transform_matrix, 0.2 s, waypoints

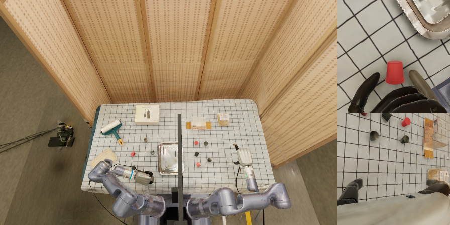R 333 -389 176, 42 37 -83, 88 4 47, 104, tips -7 68 140, -12 157 139, -25 79 102, -36 78 79, -53 79 71. L 213 184 29, 14 -9 -99, -54 -84 -1, 41, tips 35 90 118, 61 124 135, 54 76 86, 61 79 67, 72 81 52. Camera -83 13 1416, 50 3 -86, 3 -100 -2
right matrix: -0.211 0.882 0.421 0.333 0.926 0.043 0.374 -0.389 0.312 0.469 -0.826 0.176; gripper: 0.104; thumb: -0.007 0.068 0.140; index: -0.012 0.157 0.139; middle: -0.025 0.079 0.102; ring: -0.036 0.078 0.079; little: -0.053 0.079 0.071
left matrix: 0.828 -0.543 0.141 0.213 -0.536 -0.840 -0.085 0.184 0.165 -0.005 -0.986 0.029; gripper: 0.041; thumb: 0.035 0.090 0.118; index: 0.061 0.124 0.135; middle: 0.054 0.076 0.086; ring: 0.061 0.079 0.067; little: 0.072 0.081 0.052

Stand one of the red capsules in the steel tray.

left matrix: 0.830 -0.541 0.136 0.211 -0.535 -0.841 -0.084 0.184 0.160 -0.003 -0.987 0.021; gripper: 0.047; thumb: 0.035 0.091 0.117
